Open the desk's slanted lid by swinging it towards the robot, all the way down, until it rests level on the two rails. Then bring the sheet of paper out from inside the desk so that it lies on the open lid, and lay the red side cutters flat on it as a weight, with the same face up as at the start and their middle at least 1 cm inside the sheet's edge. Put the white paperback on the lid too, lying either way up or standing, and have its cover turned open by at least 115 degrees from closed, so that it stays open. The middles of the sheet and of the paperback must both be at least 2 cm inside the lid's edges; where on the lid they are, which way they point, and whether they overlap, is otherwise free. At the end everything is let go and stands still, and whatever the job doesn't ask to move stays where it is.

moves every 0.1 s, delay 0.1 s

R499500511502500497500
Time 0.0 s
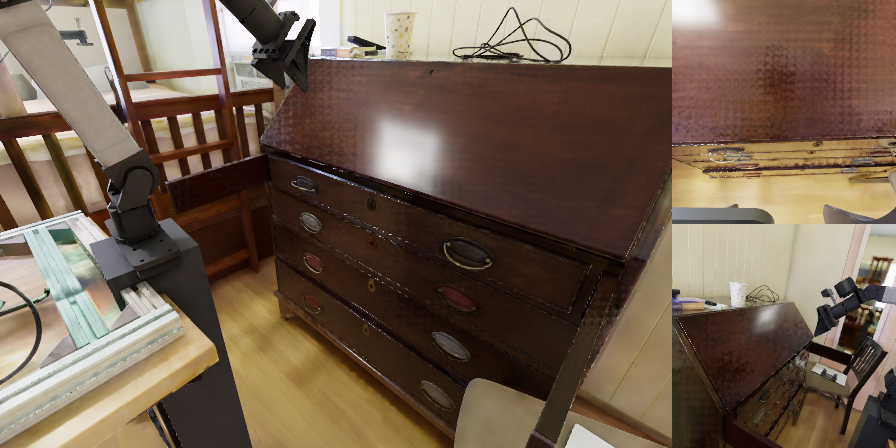C529 R478522429554568550567500426074

R499499523504499494500
R496502540506499491500
R492510551505499490500
R491520555504500490500
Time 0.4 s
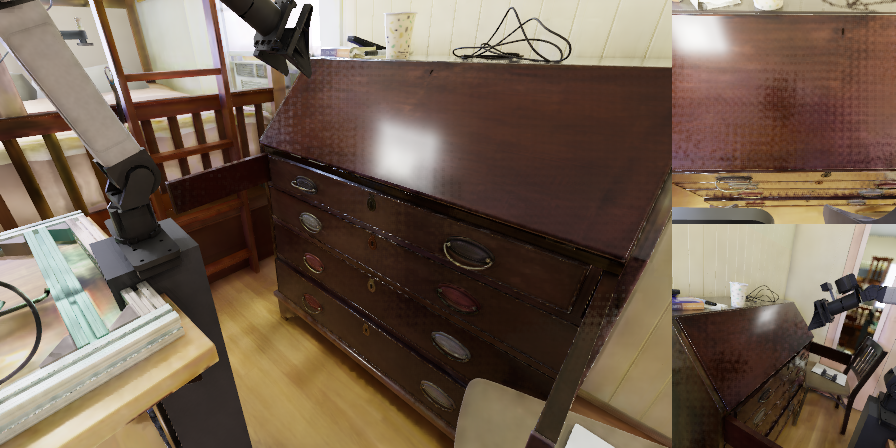C529 R479515440561553559570500428074

R493530554501502491500
R496534552500503490500
R497532552500503489500
R497532552500503488500
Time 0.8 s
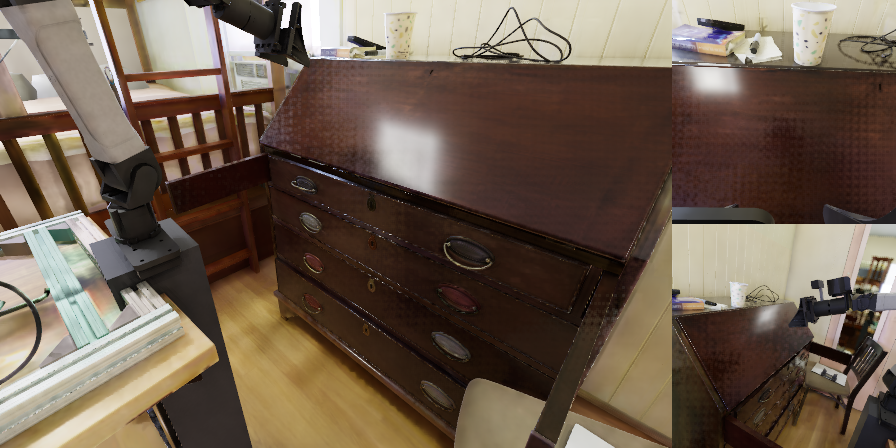C529 R476512467566530568572498431074

R497533552499503487500
R497533552498502486500
R498531553498502485500
R498524556499501484500
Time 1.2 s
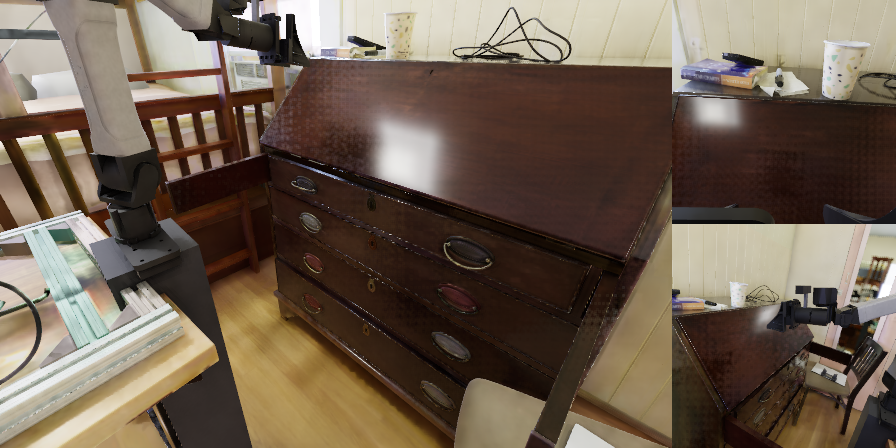C529 R475515485569514571572495431074

R498516559501501483500
R497512560502501482500
R497514561501501482500
R497518561500501482500
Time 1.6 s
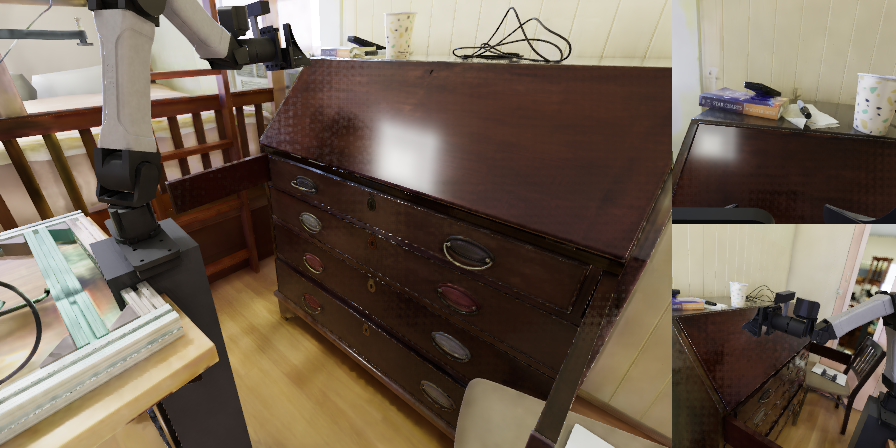C529 R474514509569489572571490430074

R496520562500501481500
R495520563500500481500
R494520564500500481500
R494520552499500484500
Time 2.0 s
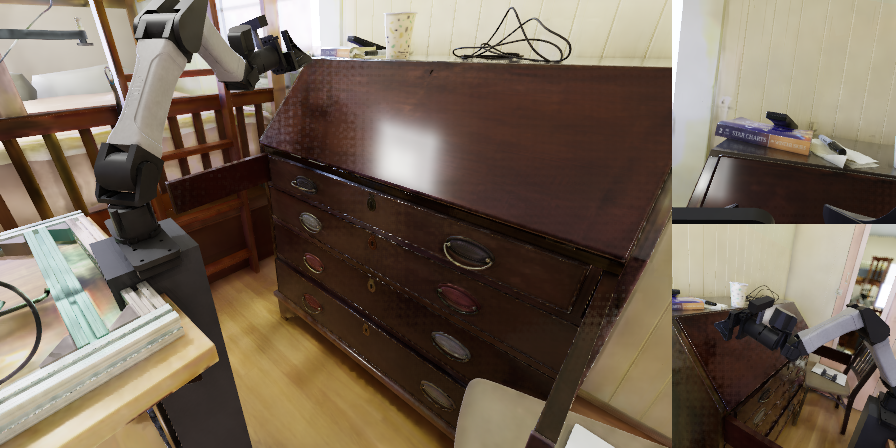C529 R474513531565469569568485428074

R493520542498499487500
R493519528497499490500
R494517520496499493500
R494519513495499495500
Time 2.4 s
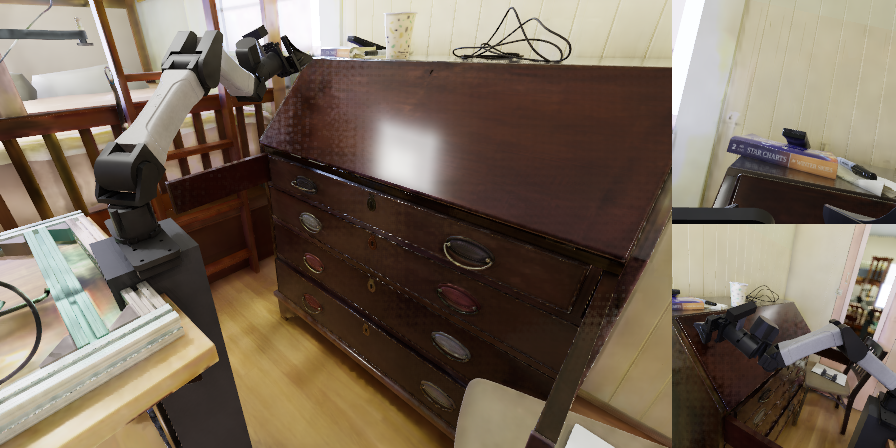C529 R474513540562459567566481428074

R494522510494499497500
R494526509493499498500
R494528509493499499500
R494529509493499499500
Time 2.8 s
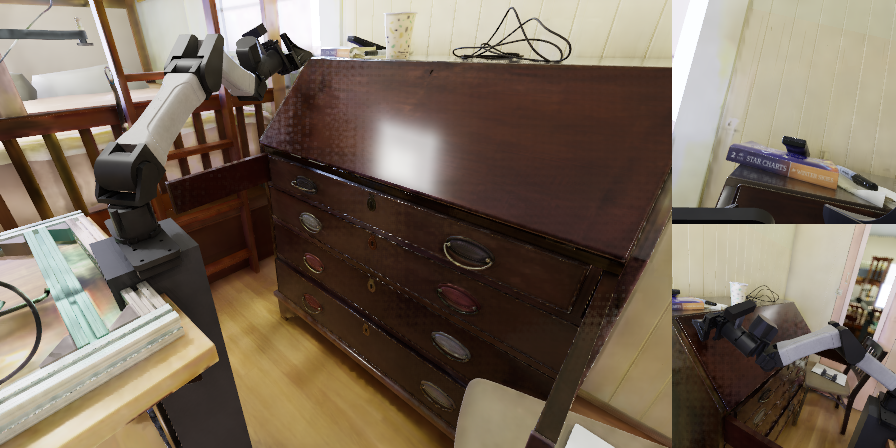C529 R474511541561458567566480427074

R494529509493499499500
R495526508494499499500
R496516505496499499500
R499504501
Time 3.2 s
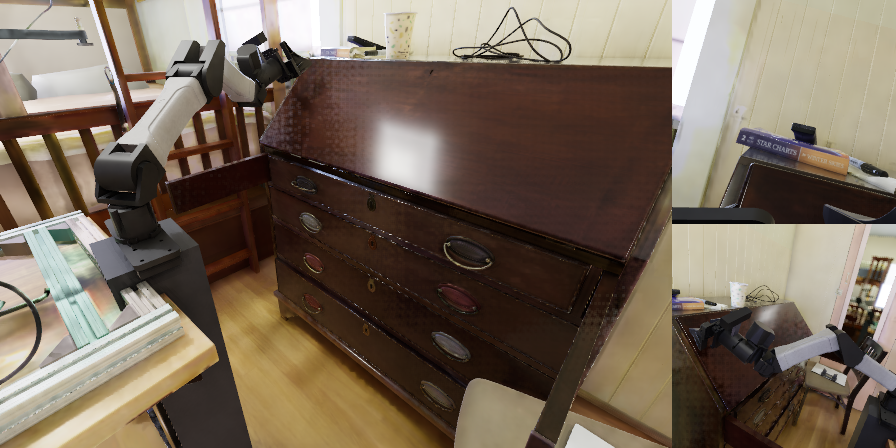C529 R473518543560461570566476429074

R501496499
R501495498
R501495498
R501495498
R501495498
R501496498
R501496498
R501496498
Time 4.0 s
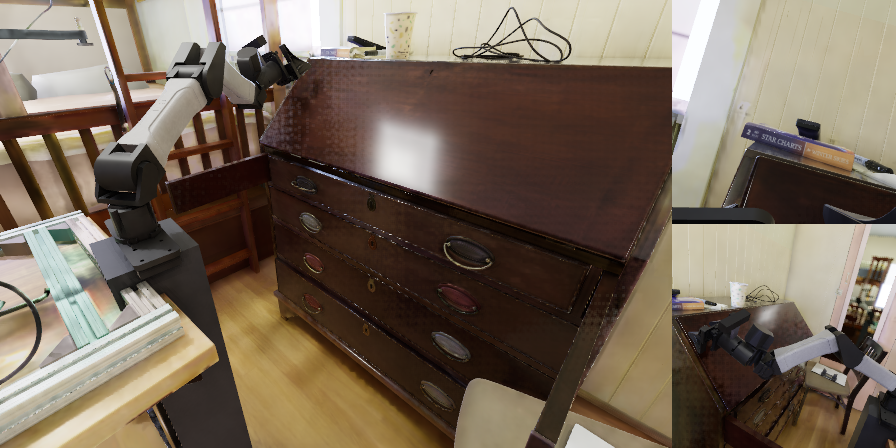C529 R472520543560462570566475430074

R501497499
R501497499
R501497499
R501497499
R501497499
R501497499
R500497499
R500497499
R501500501
R501502503
R500503504
R501505505
R501507507
R501511508
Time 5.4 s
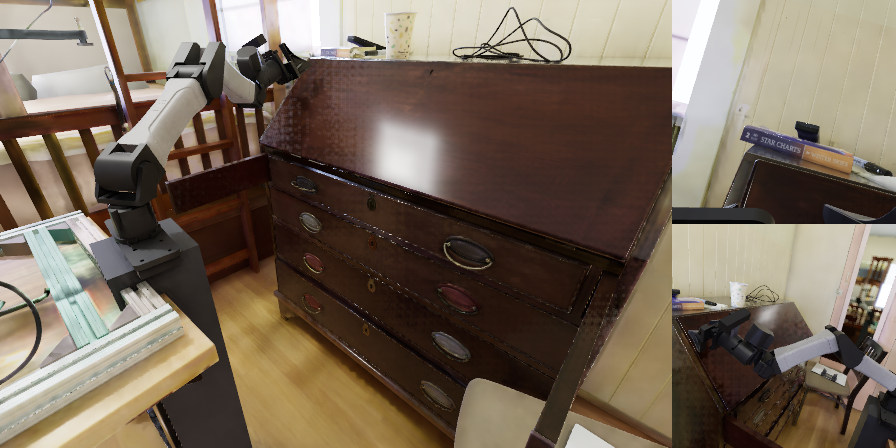C529 R472517543560460570566476429074

R502520509
R502531511497500501500
R502537511495500501500
R502537511495500501500
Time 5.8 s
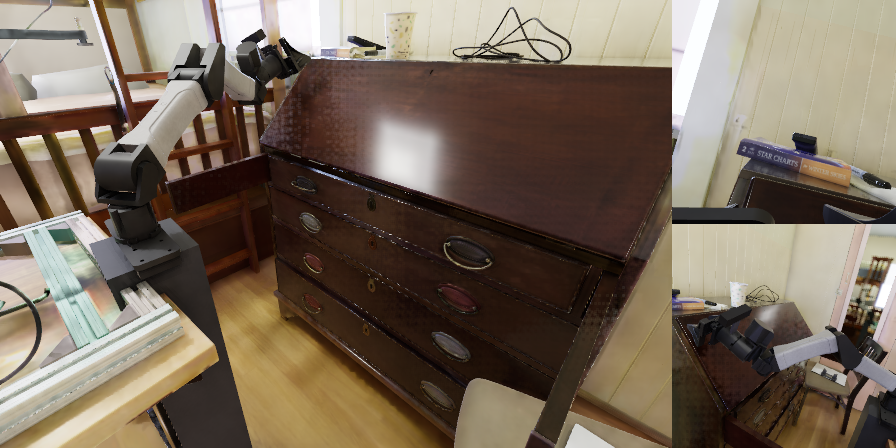C529 R472516544559459569566477429074

R503533511497500501500
R502528510
R502528509
R502530510497500501500
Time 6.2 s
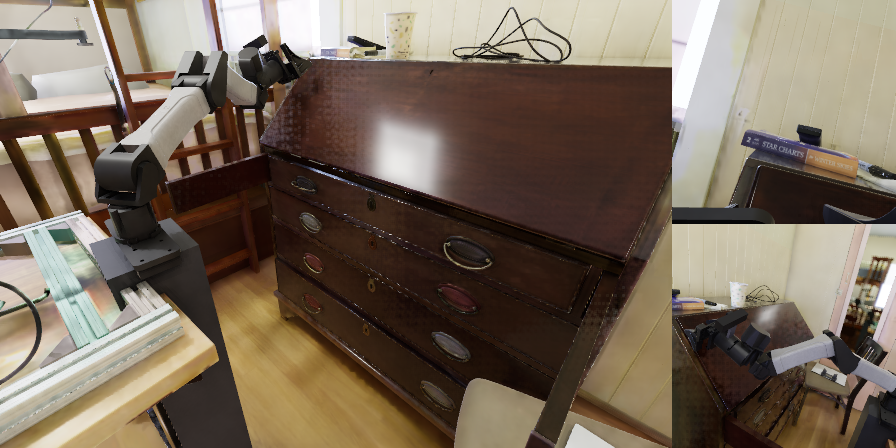C529 R473518546559459569566477429074

R502530509497500501500
R502532509497500501500
R502533509497500501500
R502532509497500501500
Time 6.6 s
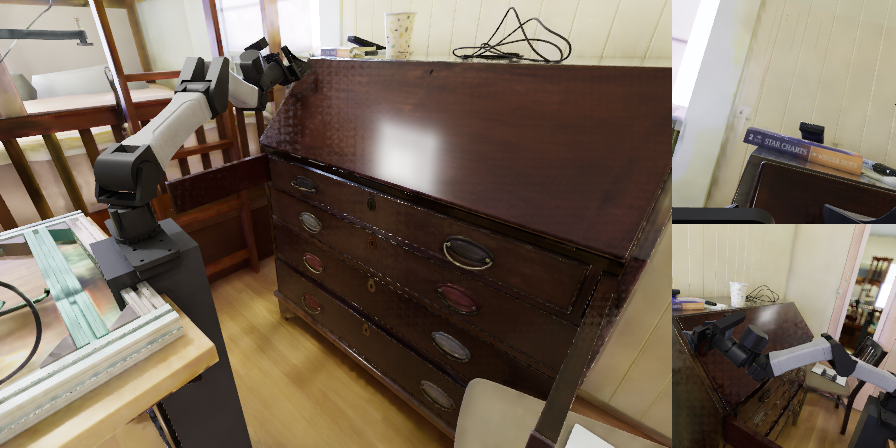C529 R473520547559459569566477429074

R502529507497500501500
R501526506497500501500
R501524505
R501525505
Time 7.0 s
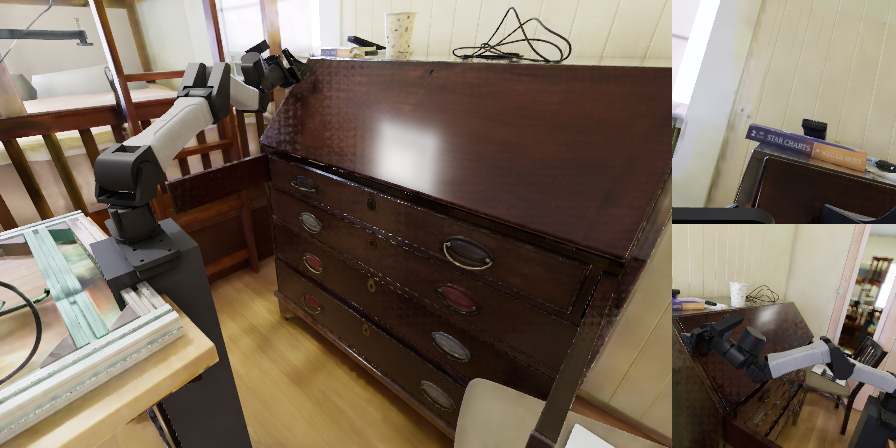C529 R473521548559459569566477429074

R501526504497500501500
R501526505497500501500
R501525504497500501500
R500500500500500500500
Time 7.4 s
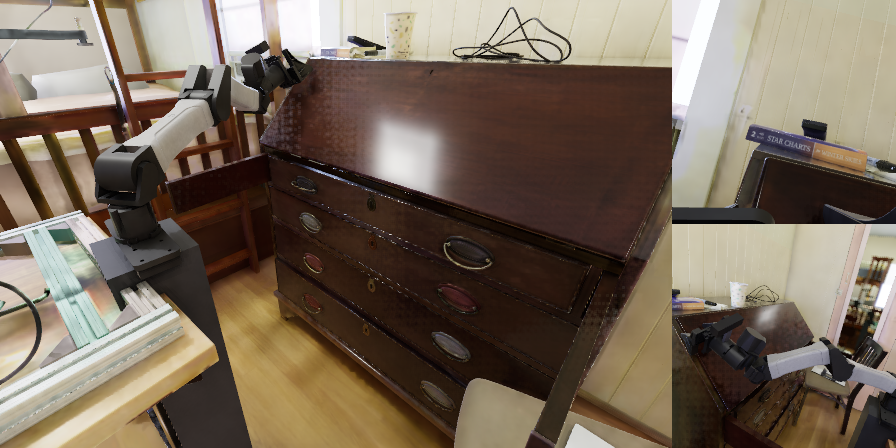C529 R473521548559458569566477429074

hold
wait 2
R508508503498500501500
R516515505497500501500
R518518498499501502500
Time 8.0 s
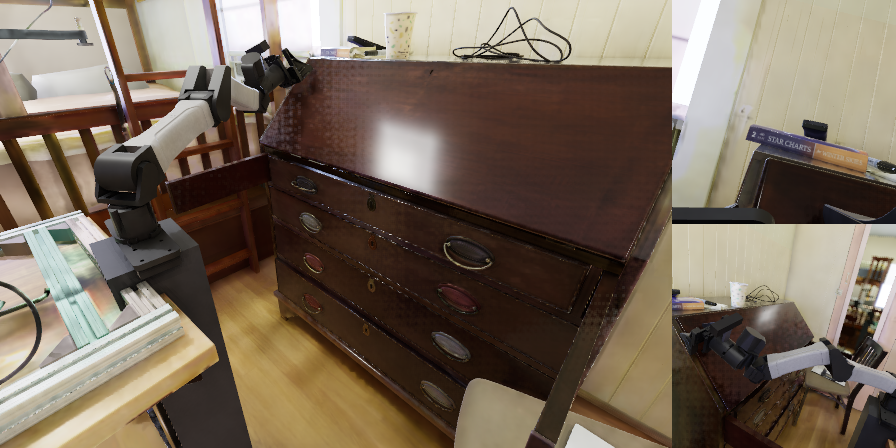C529 R473521549559459569567476429074

R522525488500504502500
R527525483500507502500
R532520481498509503500
R534518479497513503500
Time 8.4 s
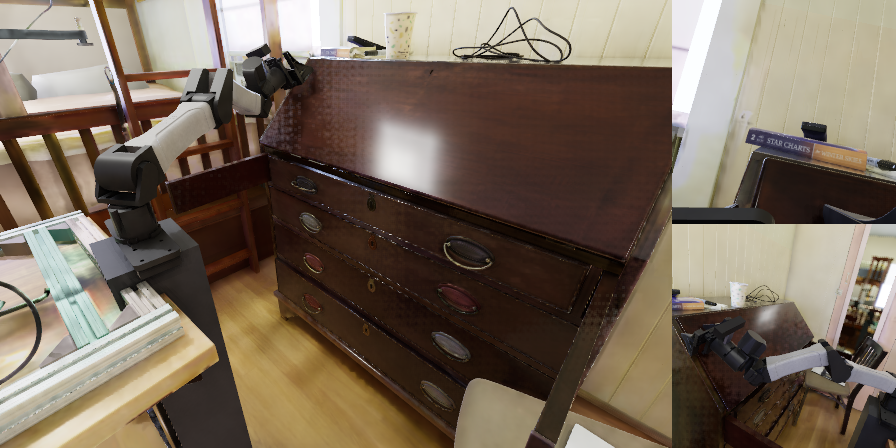C529 R474522548557454568568480429074

R536516477496516503500
R536515479495515503500
R535515480495515503500
R534515481495514503500
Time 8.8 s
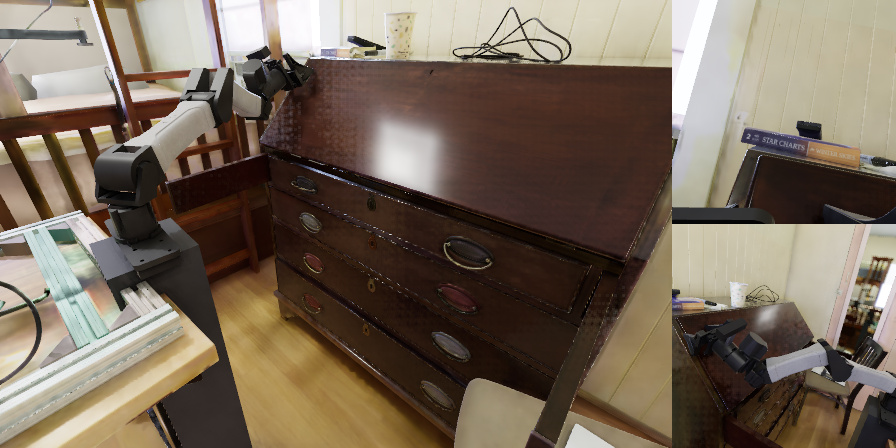C529 R474522547558453566567482428074

R534514482495514503500
R534515482495514503500
R534514482495513503500
R533514483495513503500
R532514483495513503500
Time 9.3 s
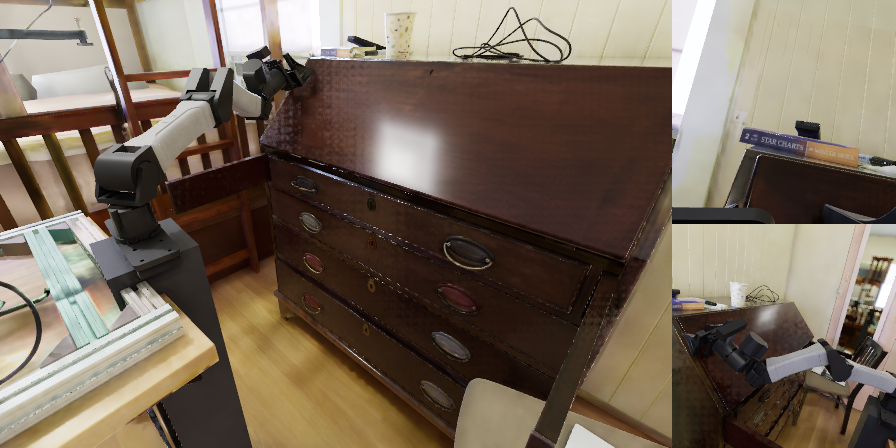C529 R474522546559453566566482428074

R533514483495513503500
R532514483495513503500
R546507473496519505500
R559500462498526506500
R573493449499533508500
R586486437501540510500
R597480423503546511500
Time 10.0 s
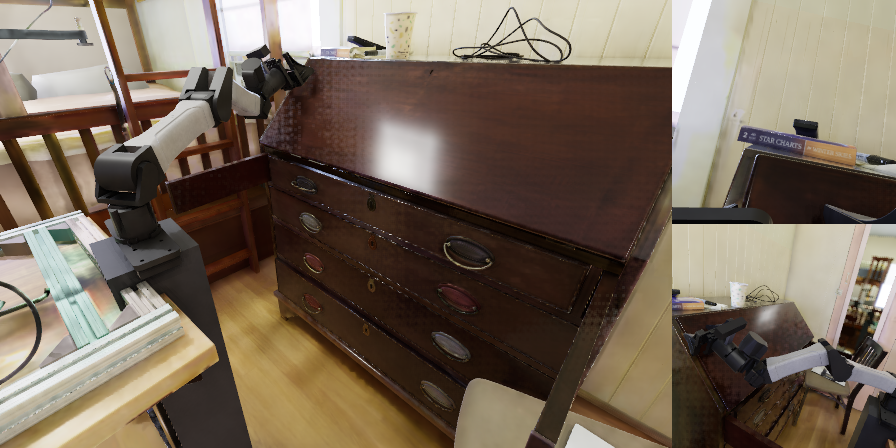C529 R474522546562456564564481425075

R608474410506551512500
R607450401513549511500
R607425392521548510500
R607428393520547510500
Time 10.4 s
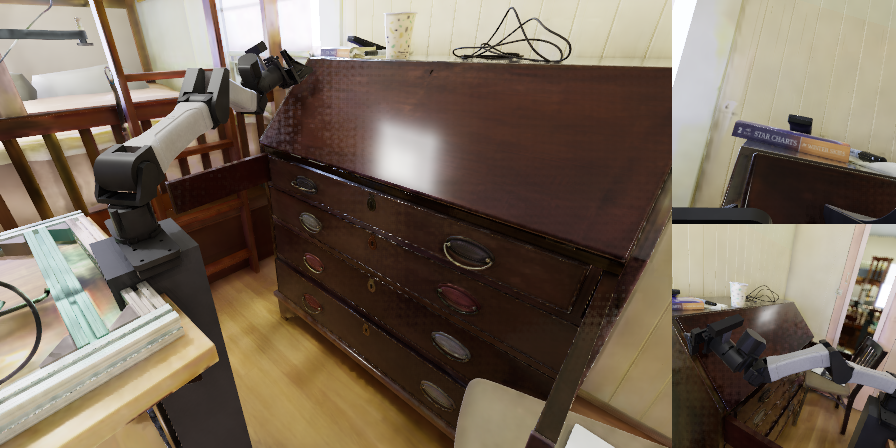C529 R474522546566459562560480423075

R607429393520547510500
R607429393520547510500
R607429393520547510500
R607429393520547510500
R607429393520547510500
R607429393520547510500
R607429393520547510500
R604408383525548511500
R601387373530550511500
R601389374530550512500
R602390374529549512500
R600390374528550511500
R598391374526551510500
R596391374525551510500
R594392374525550511500
R592393374525549512500
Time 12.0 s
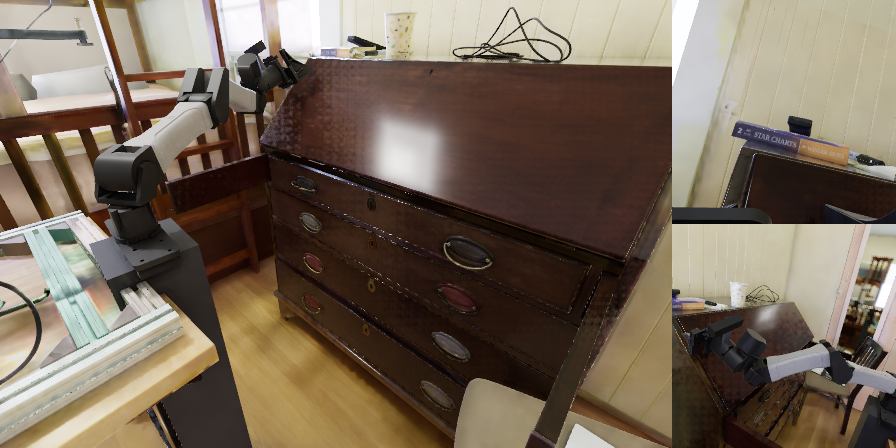C529 R473521545566458562558477422075

R591394375524548512500
R590397375524548512500
R589400376523548512500
R587402378522548511500
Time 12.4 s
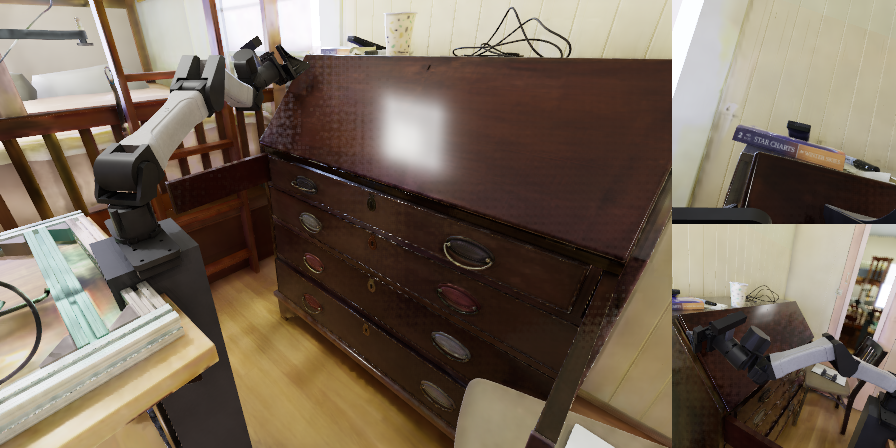C529 R471518543565459563559475423075

R586405379521548511500
R585408380520547512500
R584411382519547512500
R587414385520547512500
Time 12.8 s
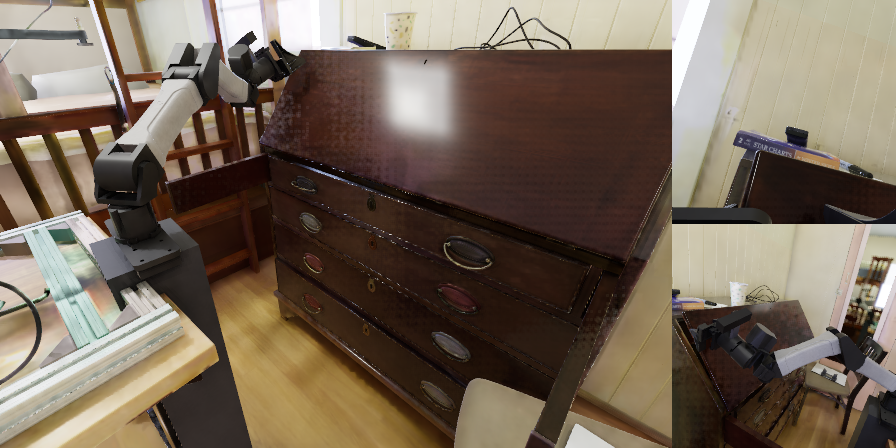C529 R468515540565459564559474424075

R591417388520547511500
R593418390520547511500
R593419391520547511500
R594419391520547511500
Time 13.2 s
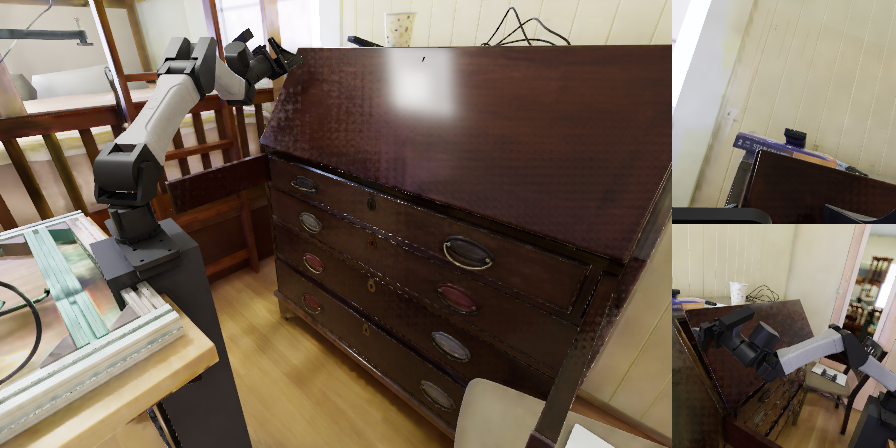C529 R467515539565459564559474423075

R594419391520547512500
R593419391521547512500
R593419391521547512500
R588420390519546511500
R582422389517546511500
R576425389514545511500
R571429390512545511500
R567433392511545511500
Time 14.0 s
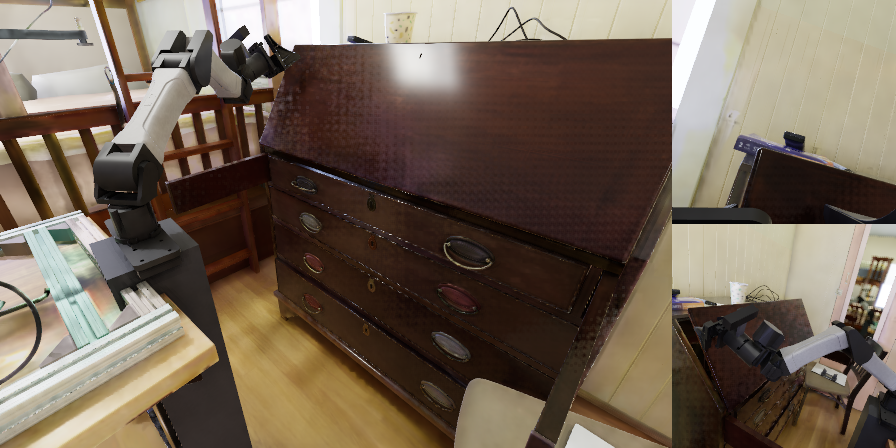C529 R464512536564460565559472424075

R565439394509545511500
R562444398508544511500
R558448402507542511500
R555453405506541510500
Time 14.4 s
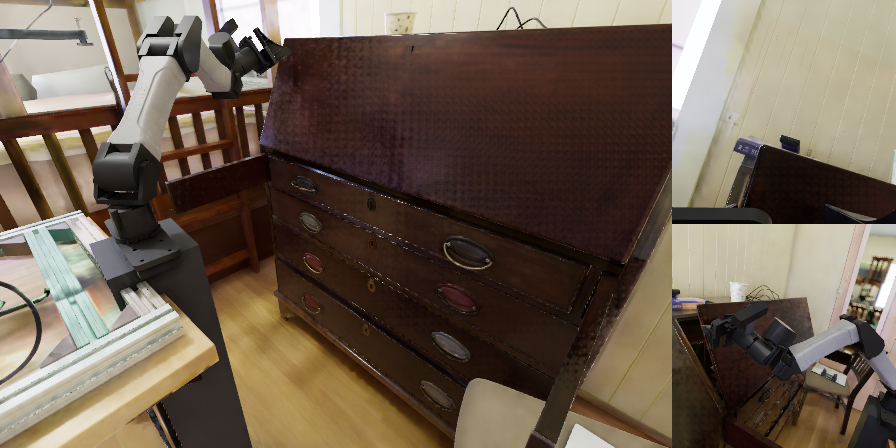C529 R458509531565460565557469424075

R552456409505540510500
R550460412504538510500
R547463415503537509500
R545466417502536509500
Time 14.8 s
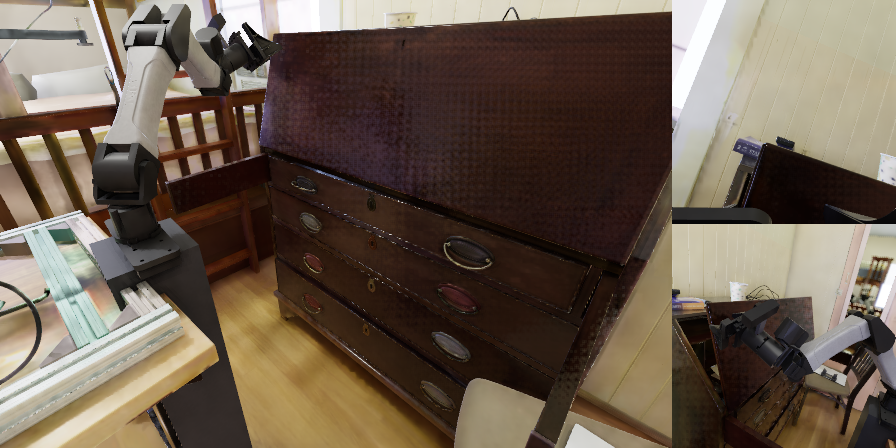C529 R452506525566461565555467424075

R544470420501535509500
R542472422501534509500
R540474424501534509500
R539476426501533509500
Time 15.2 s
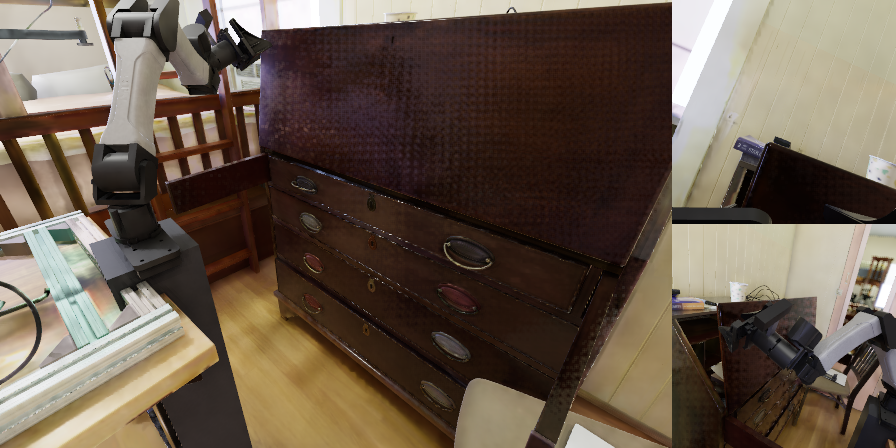C529 R446505520566462565554463424075

R537478428500531508500
R536479430500530508500
R534481432500530508500
R534482434500529508500
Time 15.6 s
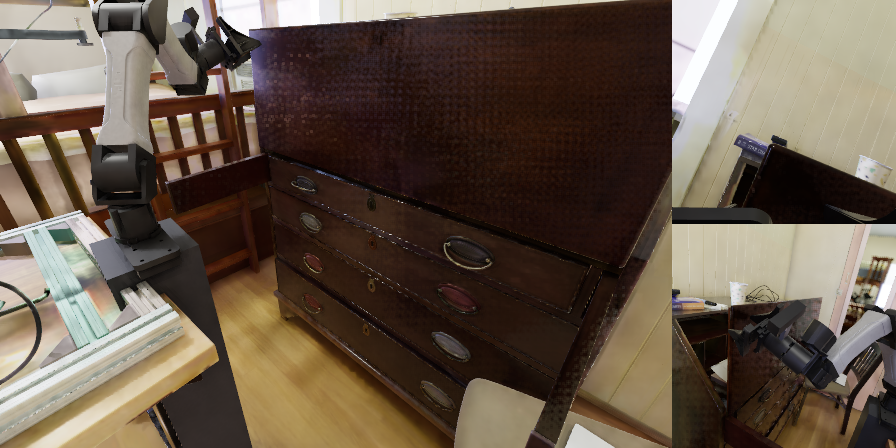C529 R440505514566462565552461424075

R533482436500528508500
R529484449501523507500
R525486461501519505500
R521488472501515503500
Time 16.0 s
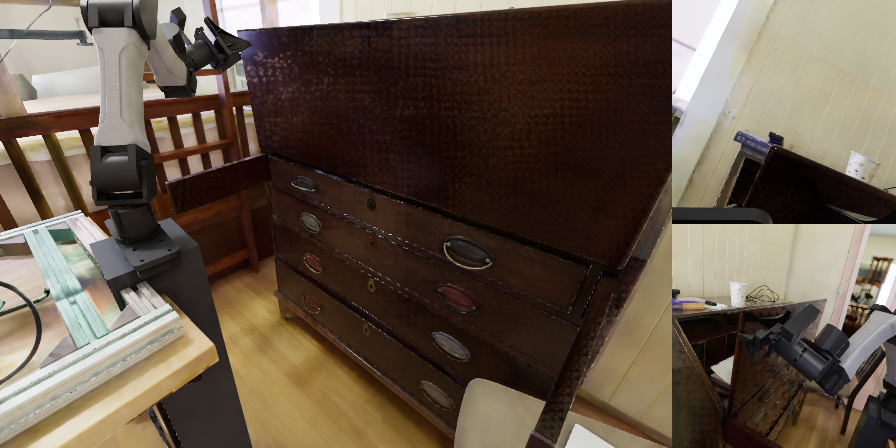C529 R435505509567463564550460423075

R515491480501511502500
R510493486501508501500
R504496491502504501500
R502497495505490503500
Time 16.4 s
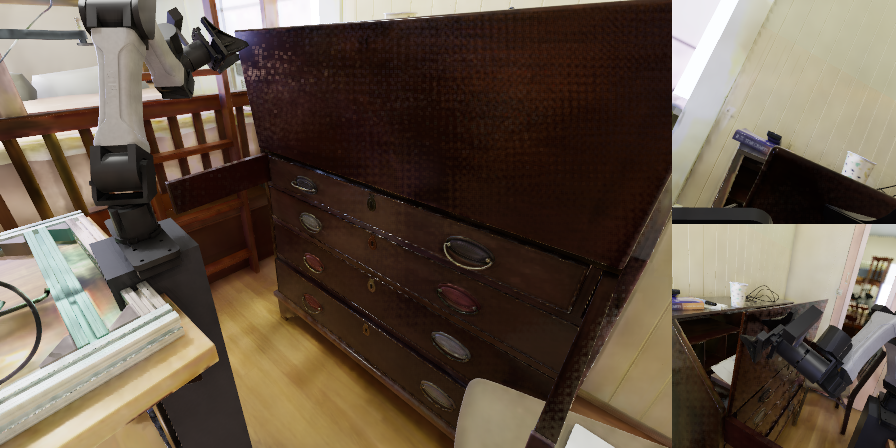C529 R434505509568463563549459423075

R499498498507476504500
R498497496510474507500
R499494497513476510500
R499495496512480511500
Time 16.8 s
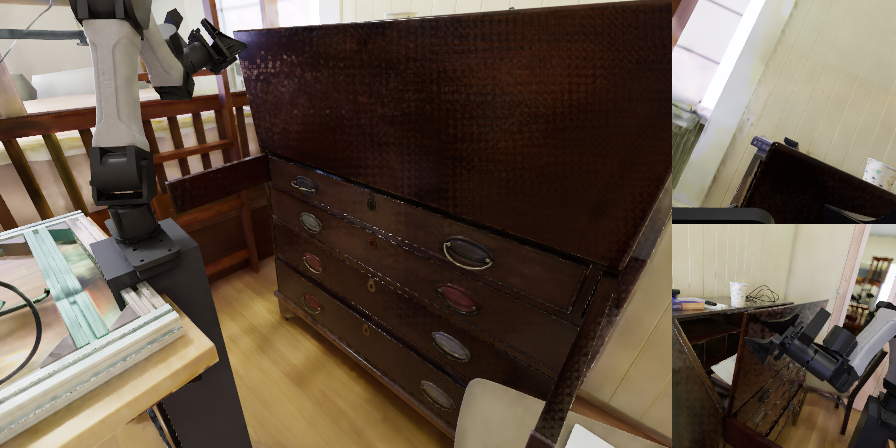C529 R433506507555462574565463433074

R499496495511481512500
R499496494513482516500
R498494494514482520500
R497492492517480526500
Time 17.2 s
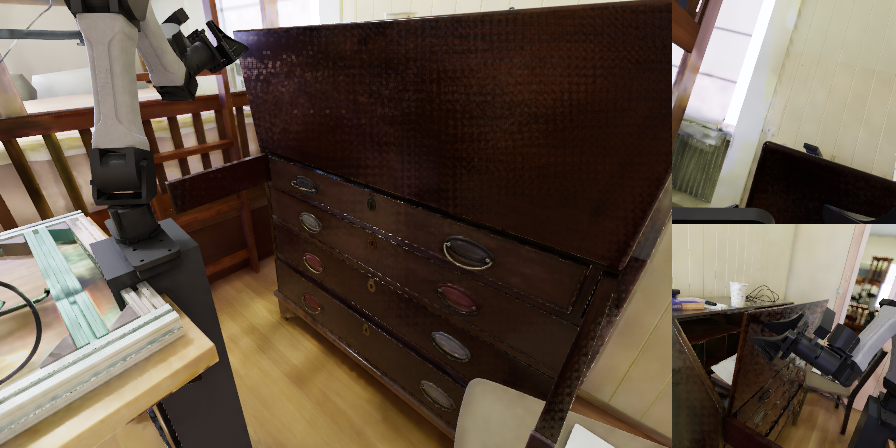C529 R432506505547461579577474441074

R496490491518479530500
R495489489521478535500
R495487488523478539500
R496488486524479542500
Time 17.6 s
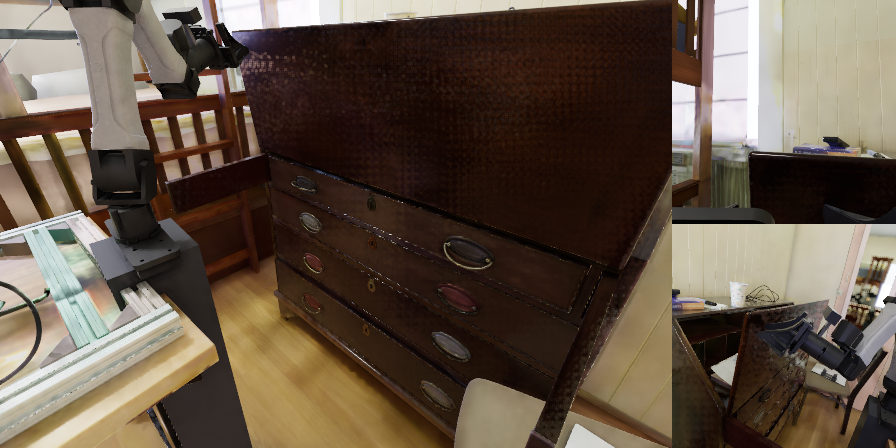C529 R431504502544460581589506455074

R496488485524481545500
R497489484523483545500
R497491483522485544500
R497493483520489541500
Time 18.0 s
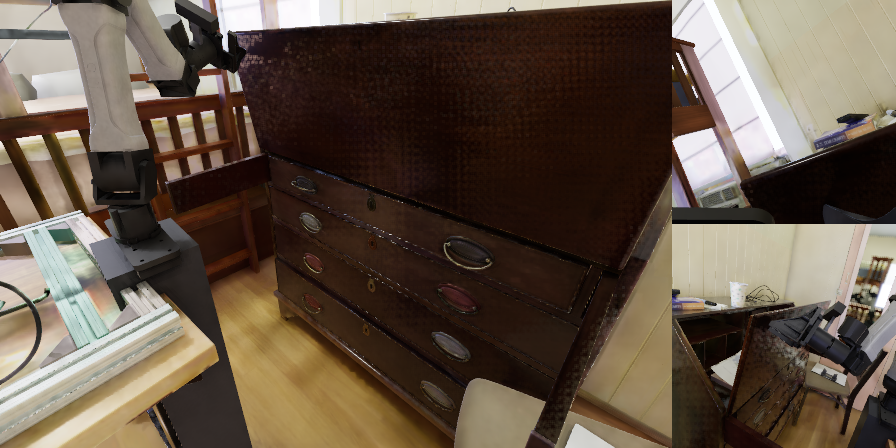C529 R430501497547461579581554478074

R497495484518491537500
R496497484516494533500
R495499483514496531500
R496501488510498522500
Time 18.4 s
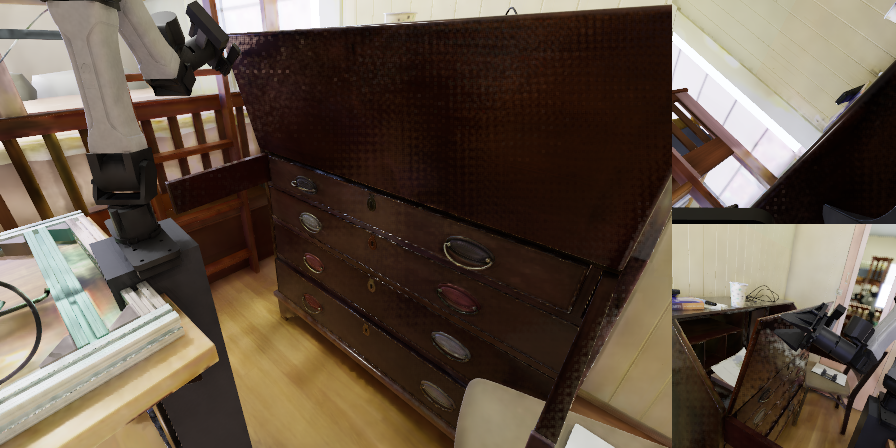C529 R429500492553465577560579494074

R498501493506499514500
R500501497503499508500
R499501498502499505500
R499501498501499504500
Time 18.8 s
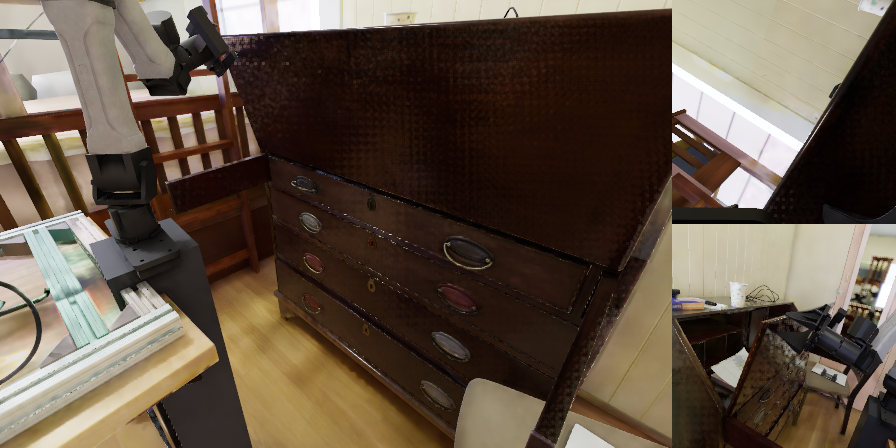C529 R429499491556467576552585498074

R499502498501500503500
R499502498
R499502498
R495503493501500507500
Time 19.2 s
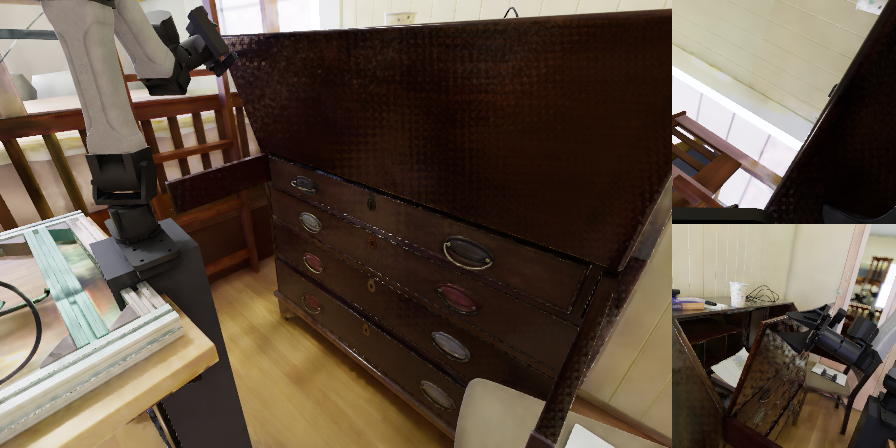C529 R429499491557467576552586498074

R491504487502500511500
R487506480504501516500
R485505477506501519500
R485506476506501520500
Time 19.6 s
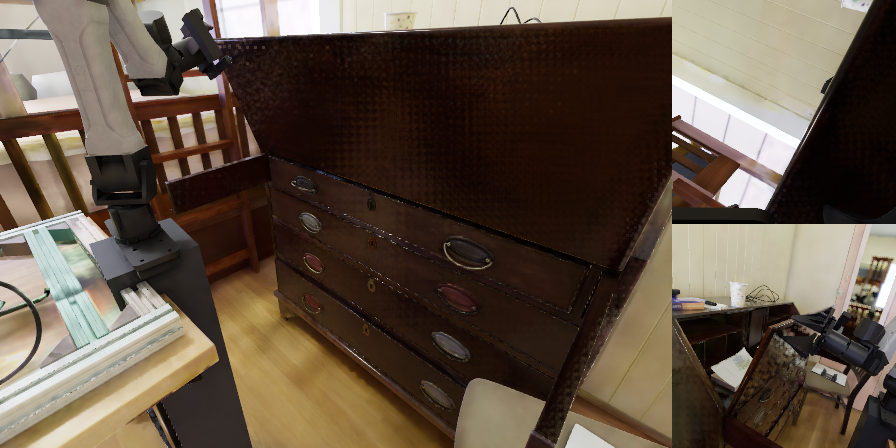C529 R425502486560474575542591498074

R485505476506501519500
R485505476506501518500
R485504476507501517500
R485504477508500517500
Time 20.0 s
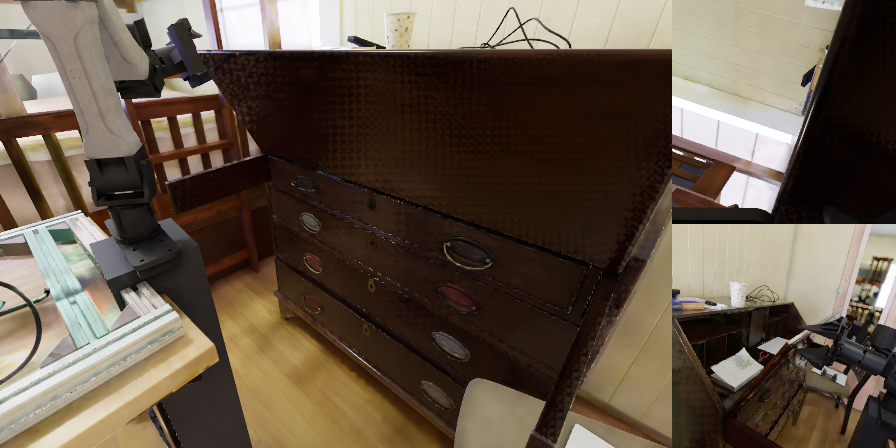C529 R418508478564484575528596497074

R486503478508500517500
R487501480509500517500
R488499481510500517500
R490498482511500517500
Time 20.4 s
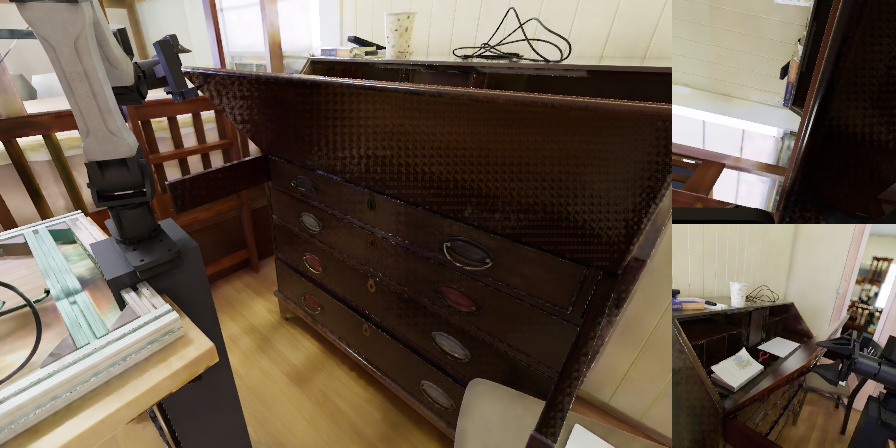C529 R411517471565494576518598492074

R491497483512500518500
R493495485513501518500
R495491487514502519500
R498489490516504520500
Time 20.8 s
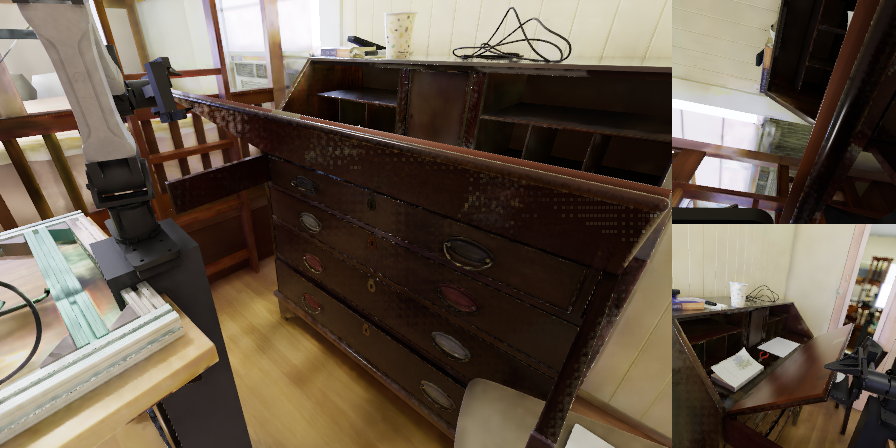C529 R405530465561504579515597483075

R499486491518506521500
R501484493519508520500
R500485494519510519500
R501484495519511517500
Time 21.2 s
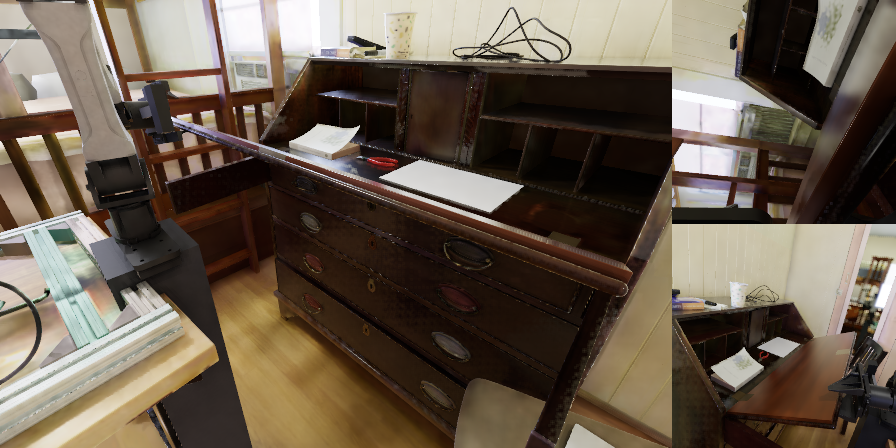C529 R401542462558512581512597477075

R501482495520512516500
R499486496517511512500
R499491496515510509500
R496496497513508506500
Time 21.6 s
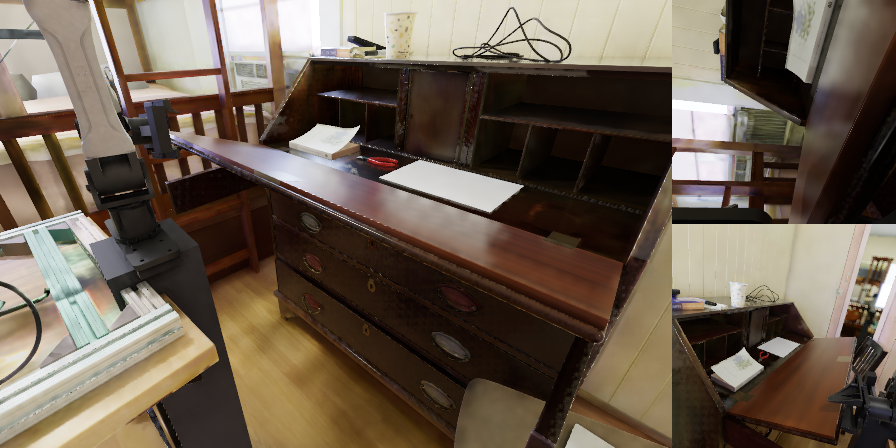C529 R400550460560514579503598480075

R494501497510506504500
R493504498508504502500
R493503498508504503500
R494502499507504502500
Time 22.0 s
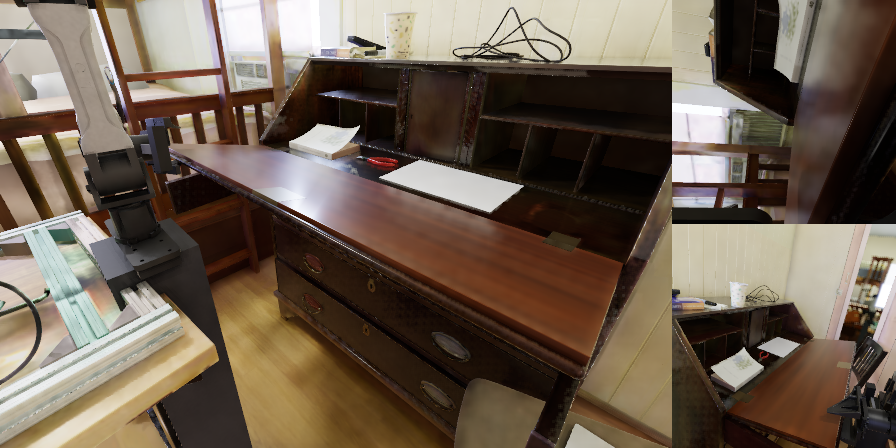C529 R399558459560514578504598480075

R495500500507504502500
R496498501508505502500
R496499501507504501500
R497498502508505501500
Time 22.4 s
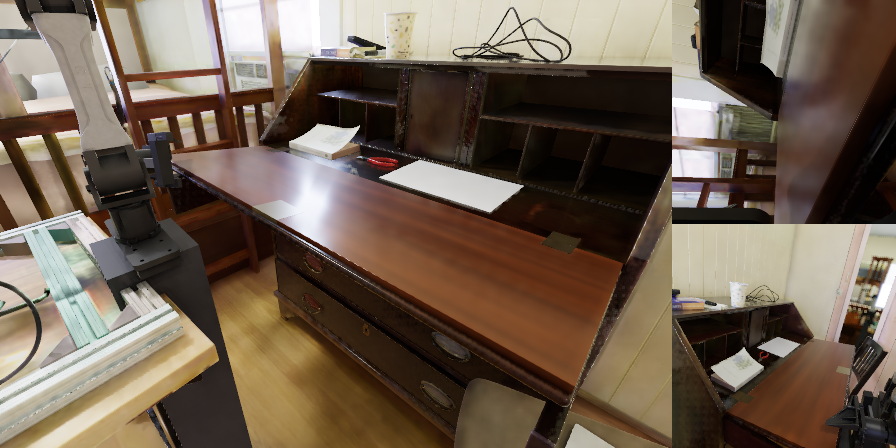C529 R398568458559517579505597476075

R497496503508505501500
R498494504508506500500
R498492504509506501500
R499489505510506501500
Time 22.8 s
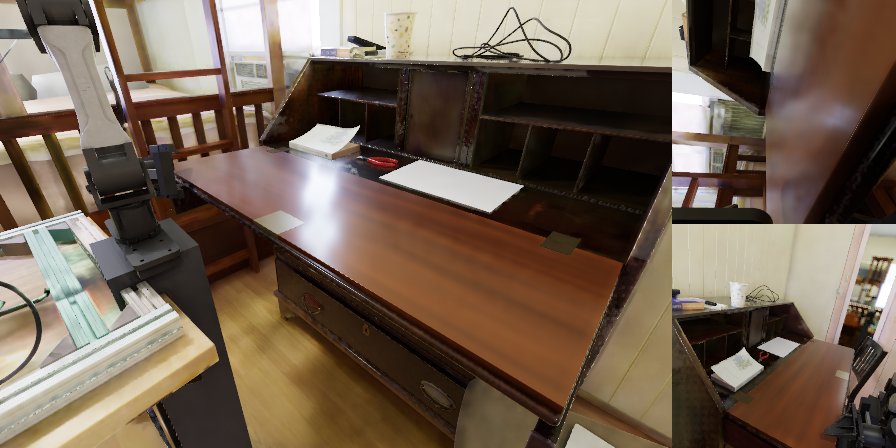C529 R397575457558518580506596474075

R498487505509506501500
R497490504506504498500
R496492503503502497500
R495496501500500496500
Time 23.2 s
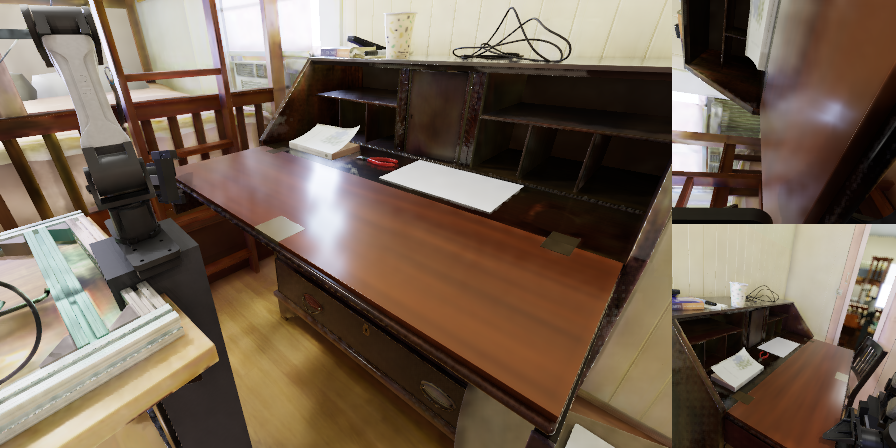C529 R397577457558517580507596474075

R494502500498499496500
R494504499499499497500
R492505500
R491504500
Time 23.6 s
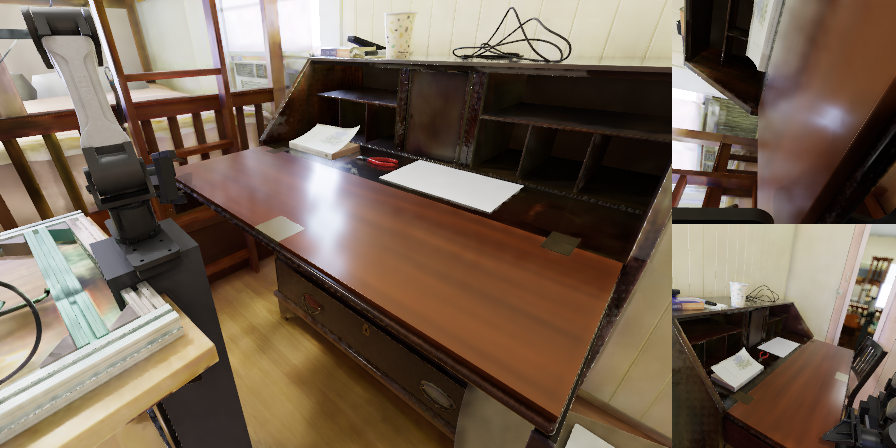C529 R398579457559517579511595470074

R489502502
R488499503502497502500
R488499503502497502500
R488498503502497502500
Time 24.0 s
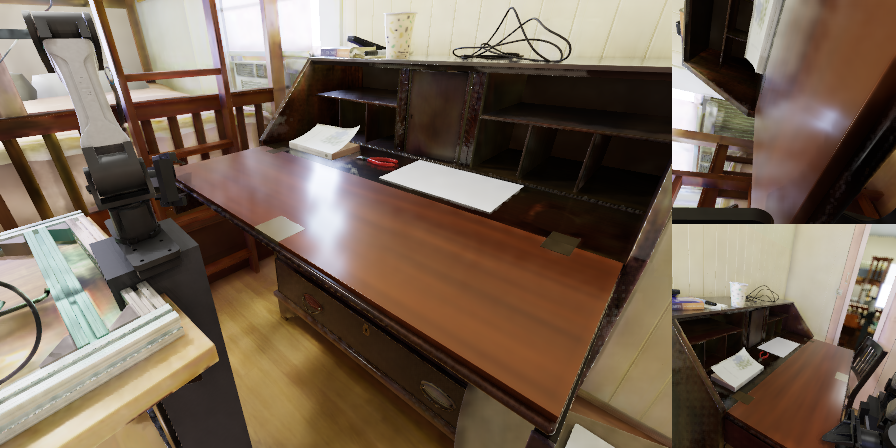C529 R399579456560517578512595470074

R488498503502497502500
R491499503502498502500
R494500502
R497500501
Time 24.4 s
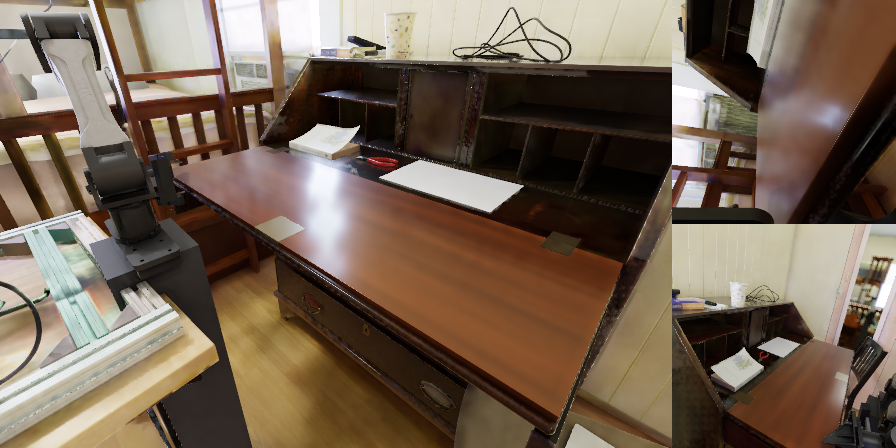C529 R396579457558517580512595472074

hold
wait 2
R495498497497498499500
R490497494494496498500
R482490491491492497500
